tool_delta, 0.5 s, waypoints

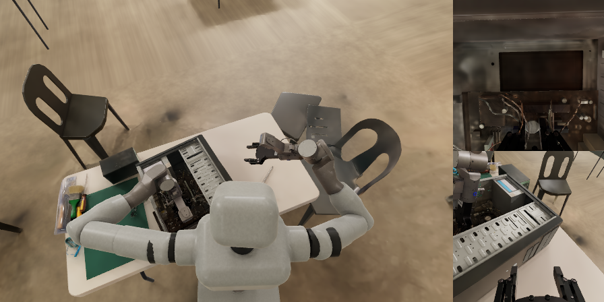R 72 907 550, -82 50 28, 20 -20 96, 50. L -218 1164 385, 16 95 -25, -86 2 -51, 18. Camera 1217, -2 85 53, 100 2 0

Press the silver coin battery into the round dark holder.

R501500500500500500501 L498498510499502500486
